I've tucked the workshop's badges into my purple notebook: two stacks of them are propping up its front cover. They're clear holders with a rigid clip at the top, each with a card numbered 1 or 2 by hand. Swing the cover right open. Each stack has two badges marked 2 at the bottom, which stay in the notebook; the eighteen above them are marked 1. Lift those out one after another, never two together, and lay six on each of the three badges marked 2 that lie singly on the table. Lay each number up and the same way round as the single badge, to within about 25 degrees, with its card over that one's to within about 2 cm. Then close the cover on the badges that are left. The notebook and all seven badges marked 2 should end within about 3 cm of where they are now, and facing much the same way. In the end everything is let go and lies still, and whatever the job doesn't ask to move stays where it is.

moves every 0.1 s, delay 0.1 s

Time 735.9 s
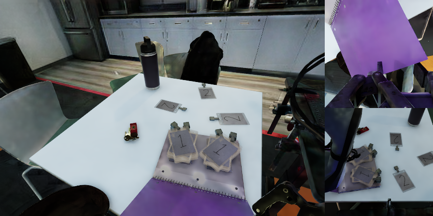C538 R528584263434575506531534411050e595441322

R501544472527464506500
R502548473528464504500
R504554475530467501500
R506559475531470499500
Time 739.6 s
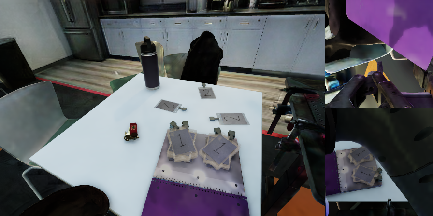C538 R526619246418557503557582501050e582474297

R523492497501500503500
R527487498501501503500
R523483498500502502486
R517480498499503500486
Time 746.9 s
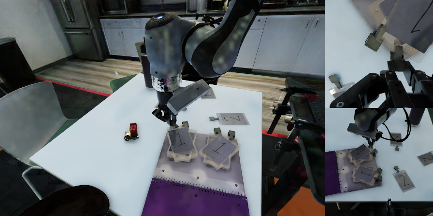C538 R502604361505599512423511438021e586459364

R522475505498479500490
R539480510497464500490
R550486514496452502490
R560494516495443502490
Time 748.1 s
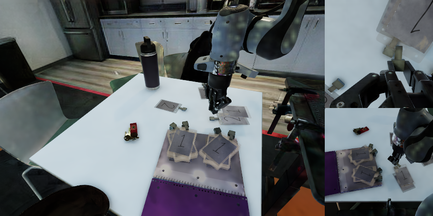C538 R547609377499600503538503407021e607450383

R500526495497495503490
R492520495498497503490
R487515496498499503490
R487511497499500503490
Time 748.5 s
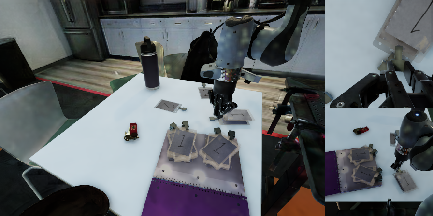C538 R550615376499600502543502410021e606453385

R488509498499501503490
R489507498499501503490
R490506498499501503490
R490506498498501503490
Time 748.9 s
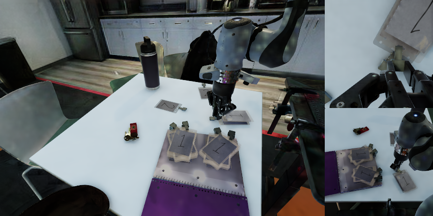C538 R549615376499600502543502410021e605454385

R491506498498501503490
R492506498499501503490
R495505498
R497503498
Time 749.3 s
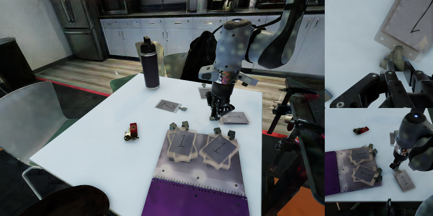C538 R548617376496600501542502409021e604455385

R498501499
hold
hold
hold
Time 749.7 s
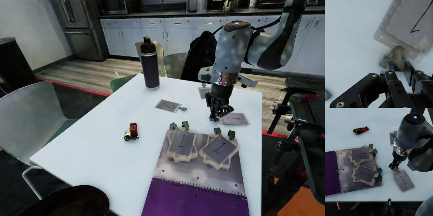C538 R547617375496600501542503409021e603456385

hold
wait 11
R501498500500500500516
R501497500500500500516
R501497500500500500516
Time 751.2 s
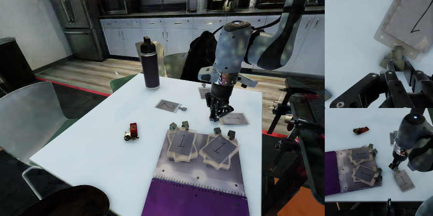C538 R547617376496600501542503409025e603456385

R501496500500500500507
R501490500
R501485500
R499474499500505500500
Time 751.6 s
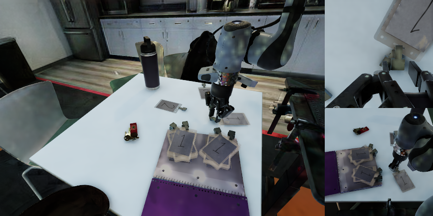C538 R547616376495600501542503409036e604455385

R497465498500510500500
R493459495500520500500
R491456494501529499500
R487462491501541498500
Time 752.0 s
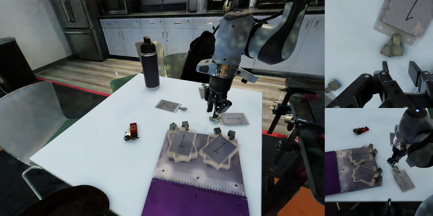C538 R542608375492600500526502403036e606450382

R483468489502550498500
R479479487503556498500
R476488485503560498500
R473494487503561498500
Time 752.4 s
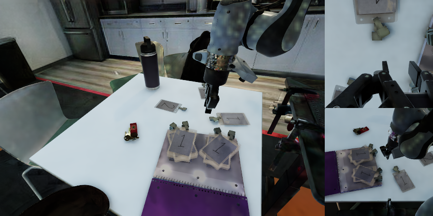C538 R536600370493600503472501404036e605445374

R471497489504562498500
R469499492504562497500
R469500492504562497500
R470501491503555497500
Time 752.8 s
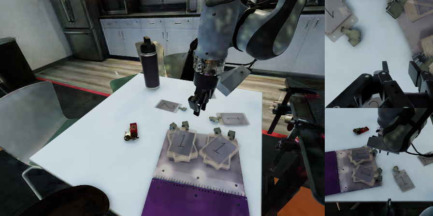C538 R526599366497600509421503439036e598444364

R471504490502549497500
R476509491501538497500
R480513493501529496500
R487518495500518496500
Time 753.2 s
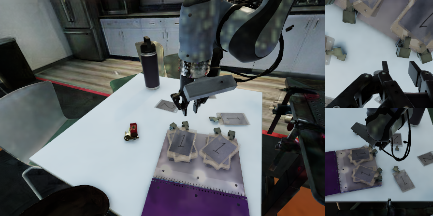C538 R518597363500599512403503478036e594446359

R492522496499510496500
R497524498499506496500
R500524498499504496500
R501522498499502496500
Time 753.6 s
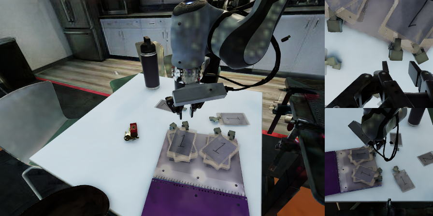C538 R516601362502599512401504485036e591449358

R500520497499502497500
R500517497
R499514498
R499511498
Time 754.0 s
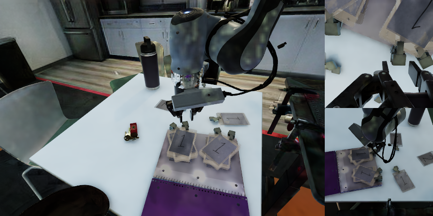C538 R516605362503599511401505486036e589451359

R499509497
R499508497
R500508497
R500507497
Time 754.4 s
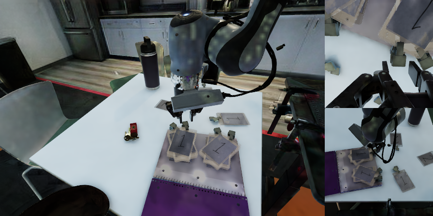C538 R516606362504599511401505486036e588452359

R500505498
R500503499
hold
hold
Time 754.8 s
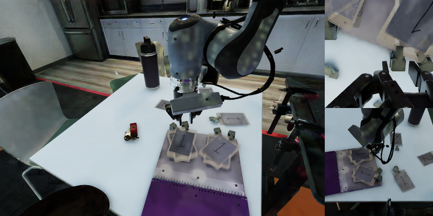C538 R515608361504599511401506487036e587454359

R502498501
R502498501
R502498501
R502498501
R502498500
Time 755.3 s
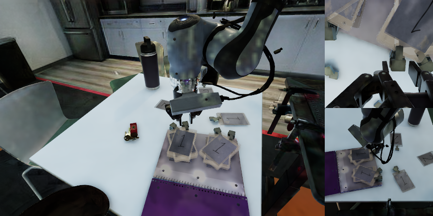C538 R515608361505599511401506488036e587454359

R501498500
R501498500
R501498500
R501498500
R501498500
R501498500
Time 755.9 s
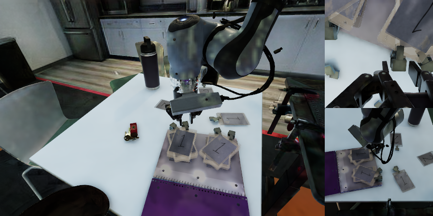C538 R516608362505599511401506487036e587454359

hold
hold
hold
hold
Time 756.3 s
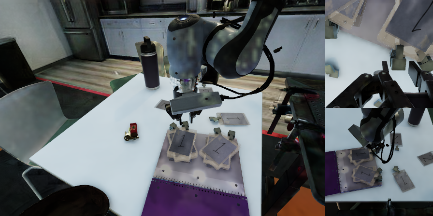C538 R515607362505599511401506487036e587454359

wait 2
R501500499500501500464
R501500499500502500464
R500500500500500500468
R500500500500499500478
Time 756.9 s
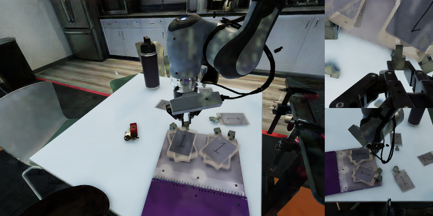C538 R516607362505599511401506487021e587454359

R500500500501499500480
R500500500501499500480
R500496500501499500480
R500493501
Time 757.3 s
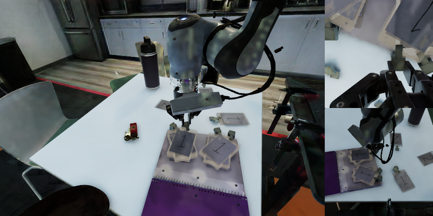C538 R516607361505599511401507487021e587453358

R500486502
R501480502500498500490
R505476503499491500490
R509473503499484500490
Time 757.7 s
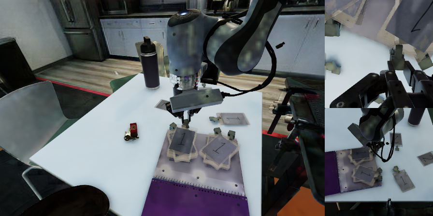C538 R515604362505599512401507485020e589451358

R517479506498471500490
R523485509498461500490
R529492512498449501490
R532496512497441501490
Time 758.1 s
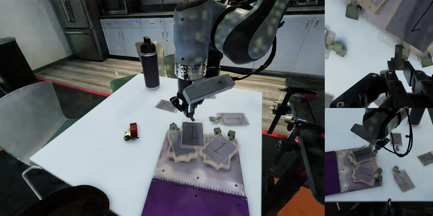C538 R520598364503599513410508457020e594446359

R534498512496436501490
R534498512496434501490
R533498511496433501490
R532498511496433502490
